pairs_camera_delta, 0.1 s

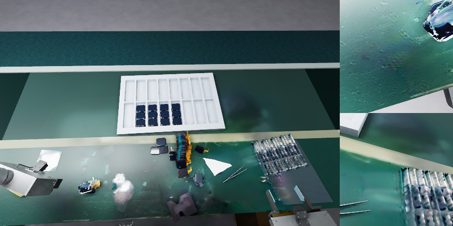R 378 266 529, -5 -69 72, 96 -24 -15, 82. L -413 227 539, 2 43 90, 96 26 -14, 64. Camera 770, 3 -43 -90

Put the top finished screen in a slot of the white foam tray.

L: position x=+18 y=+18 z=+18 rotation rx=+1.2 ry=+9.0 rz=+14.1 grip=-6
